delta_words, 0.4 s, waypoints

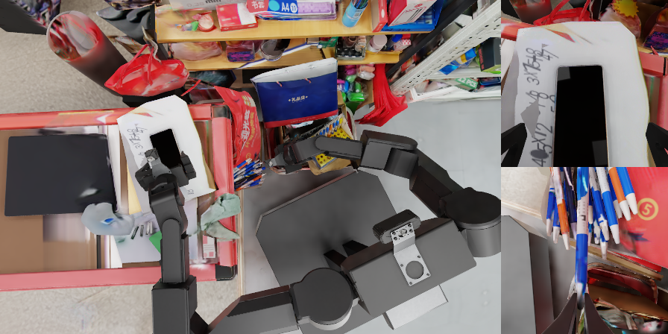R 98 1350 124, -42 89 -16, -34 1 94, 6. L -233 1029 102, -19 72 67, 95 -4 31, 99. Camera 1654, 0 100 8, 100 0 0

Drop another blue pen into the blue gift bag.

R right 25 up 71 away 69 tipaway 3 cw 1 tipleft 2 close 6 L right 0 tipaway 0 open 1
